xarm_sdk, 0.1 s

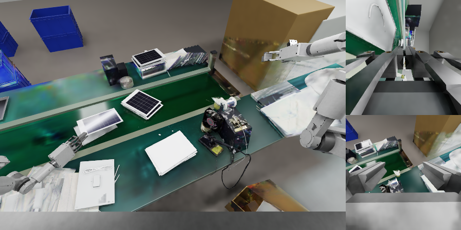R 753 -443 548, 76 1 -65, -1 -100 -2, 74. L 640 531 103, 91 -36 -18, 20 1 98, 3. Base. Camera 106 0 952, 63 0 -77, 0 -100 0
right.set_servo_cartesian([752.8, -442.5, 548.1, -177.8, -49.6, -2.3])
right.set_gripper_position(850)
left.set_servo_cartesian([639.5, 530.6, 103.3, 100.6, 4.5, 69.4])
left.set_gripper_position(38)
base.move(0.0, 0.0, 0.0)

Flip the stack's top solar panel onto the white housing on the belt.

right.set_servo_cartesian([752.9, -442.4, 548.3, -177.8, -49.7, -2.3])
left.set_servo_cartesian([641.5, 571.6, 112.3, 98.8, 0.5, 72.4])
left.set_gripper_position(0)
base.move(0.0, -0.1, 0.0)
